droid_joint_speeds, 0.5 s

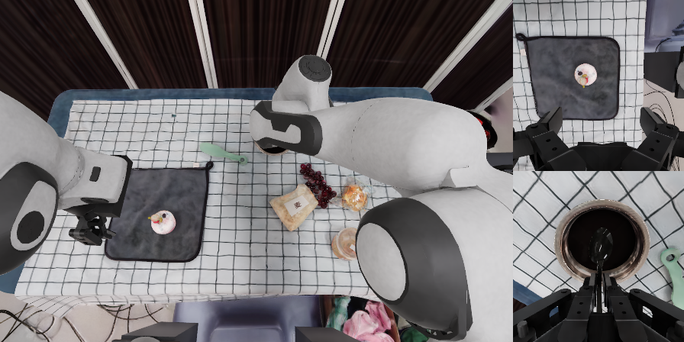R joints -1 33 16 -109 1 154 97, 667 -67 100, 20 20 -96, -74 67 -1, 8. L joints 0 -41 0 -154 0 112 45, 325 252 309, -2 0 -100, -100 1 2, 85. Camera 191 -25 842, 39 1 -92, 3 -100 1

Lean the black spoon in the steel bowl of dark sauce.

[0.01, 0.00, -0.01, 0.00, 0.02, 0.00, -0.01, 1.00, 0.00, 0.00, 0.00, 0.00, 0.00, 0.00, 0.00, 0.00]
